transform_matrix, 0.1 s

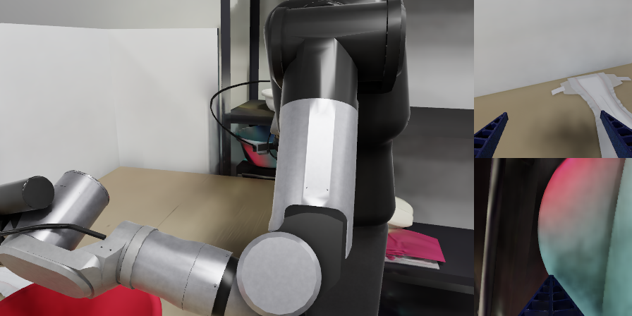R 167 -728 73, 23 -74 -63, 13 -62 78, 0. L 539 324 230, 93 -25 -26, -26 -97 -2, 103. Camera -19 725 520, 24 -93 -29, -97 -25 0
right matrix: 0.964 0.133 0.232 0.167 0.264 -0.615 -0.743 -0.728 0.044 0.777 -0.628 0.073; gripper: 0.000
left matrix: 0.251 -0.261 0.932 0.539 -0.085 -0.965 -0.248 0.324 0.964 -0.017 -0.265 0.230; gripper: 0.103

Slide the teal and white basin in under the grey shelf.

right matrix: 0.964 0.129 0.231 0.171 0.261 -0.604 -0.753 -0.740 0.043 0.786 -0.616 0.077; gripper: 0.001
